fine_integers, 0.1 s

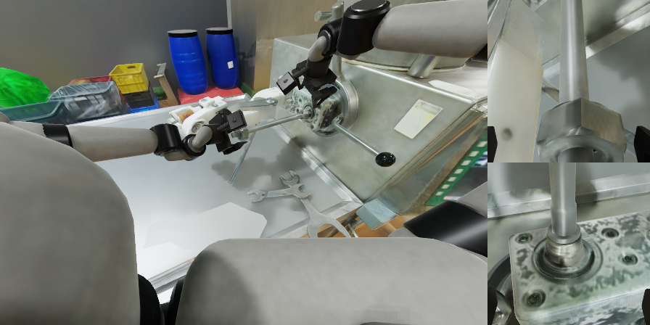R 571 -155 354, 38 -16 -91, 88 36 30, 89. L 503 70 264, 63 -70 -34, -70 -31 -65, 80. Base. Camera 64 59 566, 70 0 -72, -1 -100 0
57104,-15462,35415,15645,22242,1219,8918,50273,7038,26448,17763,-18145,17765,8027,0,0,0

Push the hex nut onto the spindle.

57109,-15434,35406,15633,22245,1213,8918,48439,6497,27750,17598,-18120,17715,8670,0,0,-4
